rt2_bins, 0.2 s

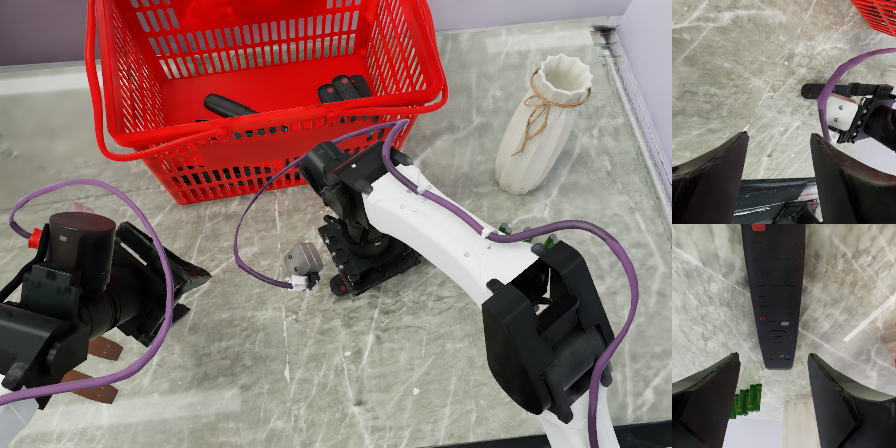R 371 -78 53, 2 -6 -100, 90 44 -1, 56. L 275 178 169, 58 -24 -78, 54 -60 59, 54. Camera 14 0 870, 44 0 -90, -1 -100 0

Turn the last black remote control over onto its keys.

0 128 128 118 127 127 130 101 128 128 128 128 128 128 106
